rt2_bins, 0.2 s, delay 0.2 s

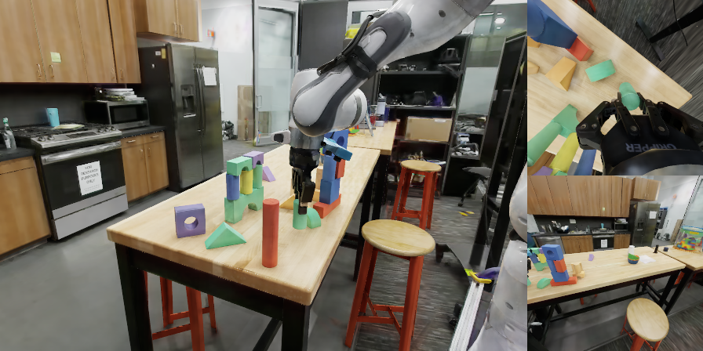R 474 -51 84, 2 -1 -100, -74 68 -3, 38. Camera 88 582 399, 60 -74 -30, -77 -63 1

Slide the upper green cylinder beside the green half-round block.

0 128 127 124 128 128 128 255
